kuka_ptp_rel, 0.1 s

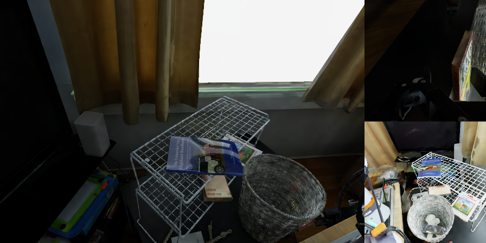R joints -67 96 -10 -67 45 98 -86, 201 -307 5, 33 82 -46, 18 43 89, 59. Camera 26 450 871, 73 -30 -61, -34 -94 5

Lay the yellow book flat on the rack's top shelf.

PTP_REL {A1 0.44, A2 -0.48, A3 0.39, A4 -1.33, A5 0.27, A6 0.78, A7 -0.26}
GRIP(59.7)
